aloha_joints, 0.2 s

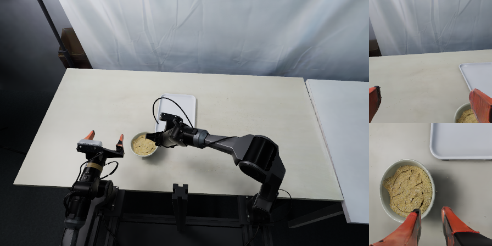R joints 63 104 -71 -9 32 67, 218 96 125, 31 38 -87, 11 -92 -37, 27. L joints -4 1 0 1 15 3, 184 294 199, 98 -1 -18, -3 -100 -9, 100. Camera -195 -21 931, 53 3 -85, 7 -100 1
[-0.062, 0.015, 0.000, 0.018, 0.262, 0.055, 1.00, 1.099, 1.811, -1.237, -0.156, 0.567, 1.173, 0.27]

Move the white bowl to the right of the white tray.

[-0.062, 0.015, 0.000, 0.018, 0.262, 0.055, 1.00, 1.120, 1.889, -1.338, -0.166, 0.602, 1.229, 0.26]
